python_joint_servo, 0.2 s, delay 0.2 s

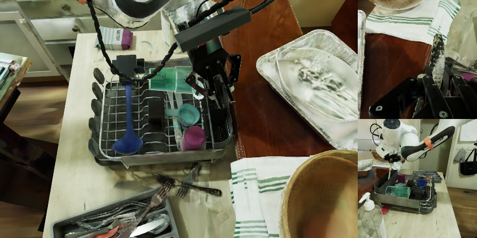R joints 26 47 -17 -70 -41 134 -80, 848 99 258, 53 -52 -68, -80 -58 -18, 20. Camera 816 -223 752, -10 45 -89, 97 22 0
arm.servo_j([0.453, 0.821, -0.295, -1.229, -0.713, 2.342, -1.401])
arm.gripper.move(0.020)

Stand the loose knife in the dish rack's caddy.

arm.servo_j([0.422, 0.865, -0.264, -1.197, -0.674, 2.373, -1.400])
arm.gripper.move(0.000)
